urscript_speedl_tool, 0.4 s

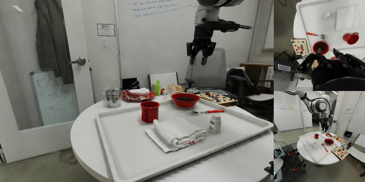R 286 55 652, -3 99 13, -97 0 -24, 52. Camera 319, -1 26 96, 100 3 0

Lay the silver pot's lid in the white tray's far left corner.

speedl(in_tool([-0.080, -0.065, 0.062, 0.00, -0.08, 0.05]), a=5)
rq_move(113)
